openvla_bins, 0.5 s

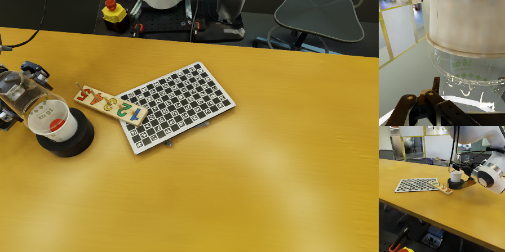R -299 -47 426, 85 34 -40, 49 -80 36, 72. Camera 543, 1 -45 -90

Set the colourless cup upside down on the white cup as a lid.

128 128 128 128 129 128 218
